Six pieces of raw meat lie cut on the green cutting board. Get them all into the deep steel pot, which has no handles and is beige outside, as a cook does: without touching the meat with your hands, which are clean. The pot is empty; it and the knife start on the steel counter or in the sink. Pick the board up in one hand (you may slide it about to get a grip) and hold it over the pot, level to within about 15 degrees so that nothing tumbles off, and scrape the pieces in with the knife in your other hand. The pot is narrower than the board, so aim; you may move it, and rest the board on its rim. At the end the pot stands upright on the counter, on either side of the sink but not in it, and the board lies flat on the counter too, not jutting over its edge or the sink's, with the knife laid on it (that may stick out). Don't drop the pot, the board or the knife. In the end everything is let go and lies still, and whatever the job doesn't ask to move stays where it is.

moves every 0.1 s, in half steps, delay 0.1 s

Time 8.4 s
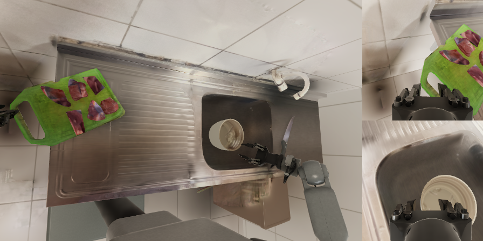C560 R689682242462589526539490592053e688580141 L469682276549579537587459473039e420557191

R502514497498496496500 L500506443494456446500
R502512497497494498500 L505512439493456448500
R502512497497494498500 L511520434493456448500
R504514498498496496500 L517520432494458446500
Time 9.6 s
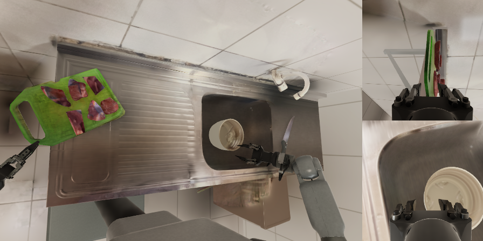C560 R692690240466593517527493596053e691580147 L485688257563509577506400507039e417597177

R501506498 L522504540516498489500
R498504499 L510502525509498496500
L502500511
L502498504
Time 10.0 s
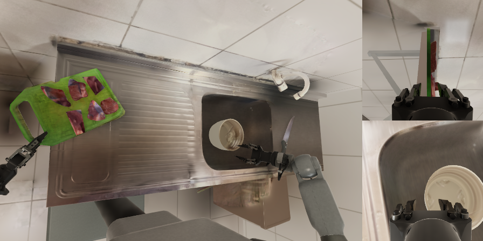C560 R692691240467593516526493596053e691580148 L488689262562500578501400499039e419609175

hold
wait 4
R497508501
R493516503
R488534504 L502500501
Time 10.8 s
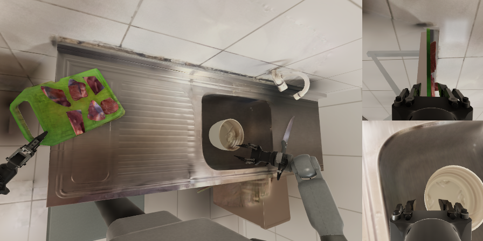C560 R691693240467593516526492596053e692580149 L488689262562500578501400499039e419610175

R481548507
R480556506
R480556506 L500502500
R485544502
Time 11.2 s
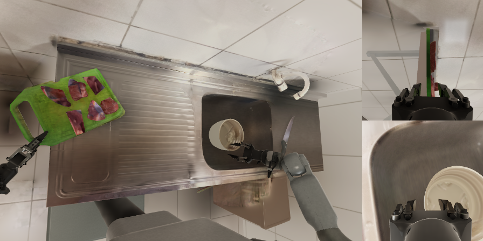C560 R687703243467593517526492596053e693581154 L488689262562499578500400499039e419610175

R488534500
R497518501498500499460 L500502500500500500461
R501506498497500501460 L500502500500500500461
R504500500500502500460 L500500500500500500474
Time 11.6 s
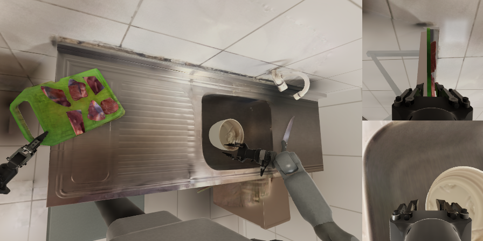C560 R686707242467593515525493596022e694581157 L488689262562499578501400499007e419610175

R503500502500502500478 L500500500500500500493
R501500498500500500493 L500500500500500500494
L500500500500500500494
hold
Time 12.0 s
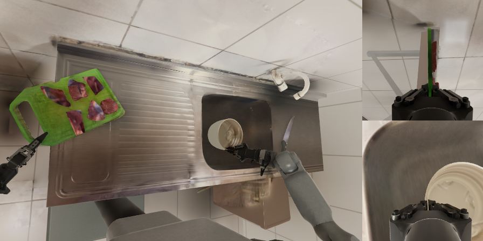C560 R686707243467593516526493596004e694581157 L488689262562499578501400499007e419610175

hold
R503490499 L497500498500502500494
R502480501 L493500496
R496446510503498499497 L484500492500504500494
R490418515503496499497 L477500488500508500494
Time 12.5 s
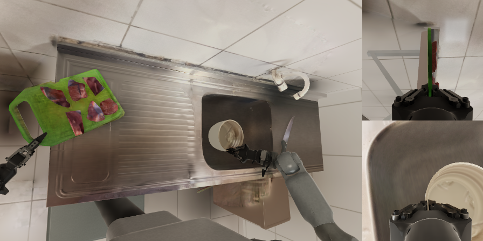C560 R685703240467593513525495597004e693581155 L487689262564499577500400499007e419610175

R478396527504492500497 L475500487500508500494
R466386531504490500497 L476500490500506500494
R444388540507488500497 L484500492
R430394543507486500497 L490500496
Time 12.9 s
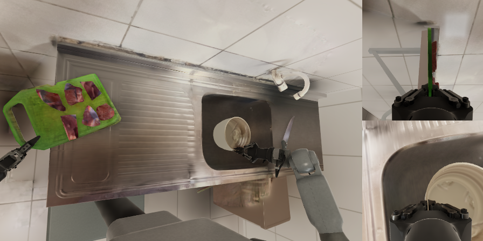C560 R679683244466593511519495598004e692581151 L483689259567499574500400499007e419609175

R414408547504486500497 L497500498500500500516
R405420553506486499497 L498500499500500500516
R391436557506484502497 L504500498500498500513
R385444555504484500497 L509502496
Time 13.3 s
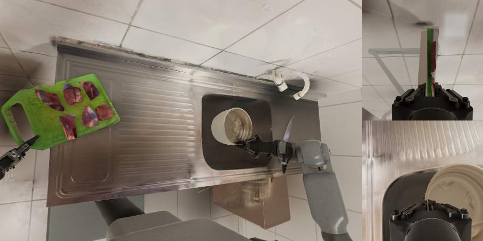C560 R661668252465593509511495599004e693583156 L483689259567499575500400498021e419608175

R383456554504484500497 L518502495498494499500
R379464556504482500497e516506591 L522502495498492499500
R378476555504482500497 L526502493498492499500
R374486553502482501497 L519502496498494499500
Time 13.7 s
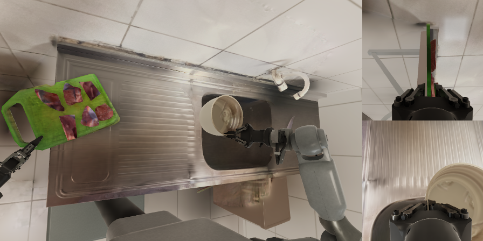C560 R639662262465593507502493600004e696585172 L486689259563499578500400498022e419609174

R373498548502482501497 L512502496
R374504550503482502497 L507502497
R380522547502484501497 L504504498
R388536543500484500497 L501504498e502504489
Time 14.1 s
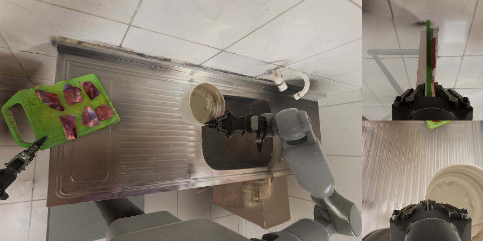C560 R616664271464593503492493599004e695589193 L488689259562499578500400499022e419609174

R415546529500488500497 L501504498
R439548521502490501497
R472538511 L501504498
R486522503e495494516
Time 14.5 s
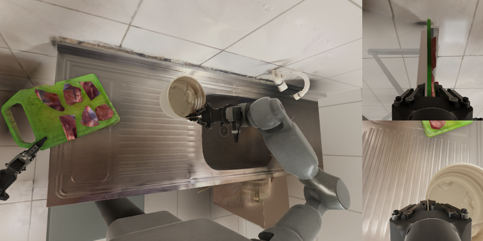C560 R604672276464593501486493599004e691592207 L488689258562499578500400499022e419609173

R495508504e498488506
R498498506
R498498506502500501540
R498498506502500501540
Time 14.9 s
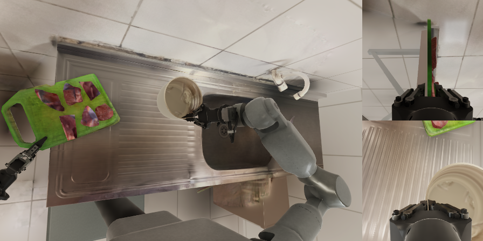C560 R603674276463593501485493599008e691591208 L488689258562499578500400499022e419609173

R501498503500500500534
R501498503500500500515
hold
hold
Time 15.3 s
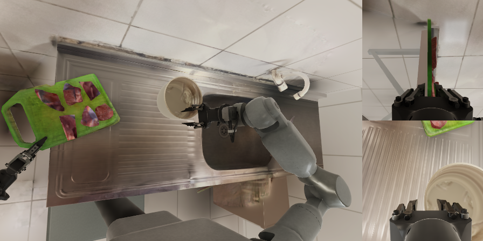C560 R603674276463593501485493599046e691591208 L488689258562499578500400499022e419609173

hold
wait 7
R500486500 L500500500500498500479
R500472500 L500500500500498500479
R509450501503504499500 L500498500500500500488
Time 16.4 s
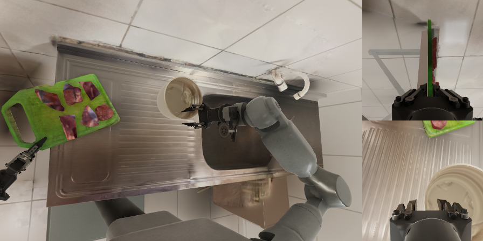C560 R603672276463593500485494599047e691591207 L488690258562499579500400499007e419609172

R520434498503508499500 L500498500500500500494
R561450493503522502500 L500498500500500500494
R595474489505532503500 L500498500500500500494
R631498476504542505500
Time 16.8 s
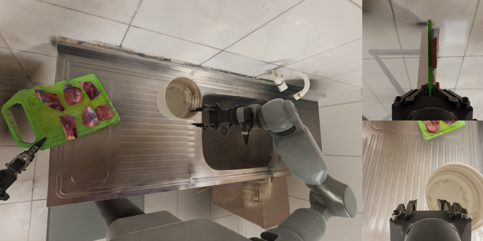C560 R613663274462592507497492600047e694588195 L488689258562499579500400499007e419609172

R644510470504548505500
R654518465502552504500
R651518463502550504500
R652518461502550504500
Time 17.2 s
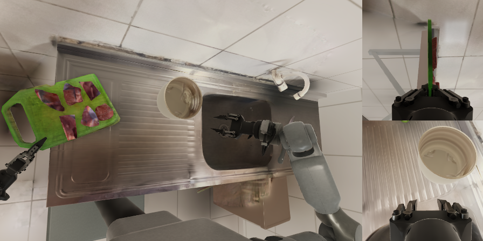C560 R640664269463590522530489595047e695585167 L488689258562499579500400499007e419609172

R652518461503550507500
R652518461501550506505e469496395
R654518462502550504505e470500413
R650514469504550505500
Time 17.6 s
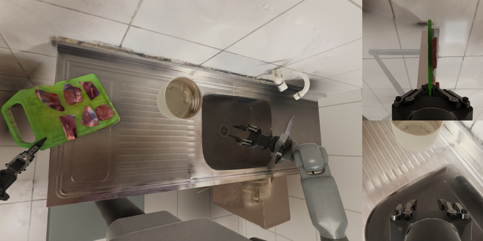C560 R669668262469588536560489579051e691583147 L488689258562499579500400499007e419609172

R650516465504550505500
R650516465504548505500
R648516463504548505500
R649514466504548505500
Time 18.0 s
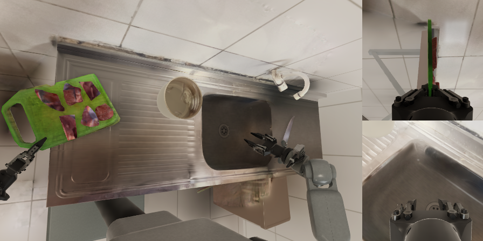C560 R698671256480586548584490554051e686583137 L488689258562499579500400499007e419609172

R647514465501548506500
R647514465502550504500e498500496
R646514467504548505500e501498503
R646520460501546506505
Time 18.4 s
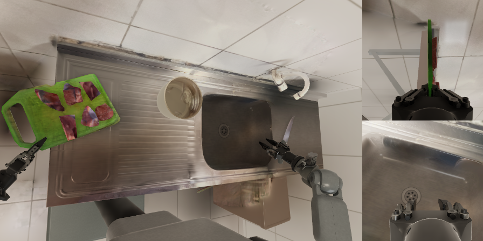C560 R723673251492584554596492526051e685585135 L488689258562499579500400499007e419609172

R648520461501548506505
R642516469504546505500
R642514469504546505500
R642514469504546505500e522502547
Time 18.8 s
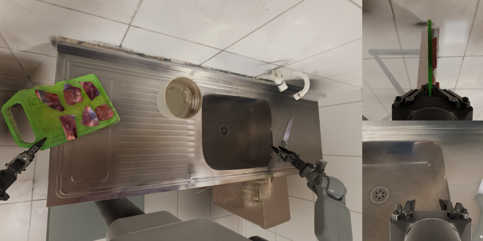C560 R755677243509582556599497488056e688587140 L488689258562499579500400499007e419609172

R643514472502546504500e525498558
R626518468498540503500
R609514477501536503500
R569506489502522501500
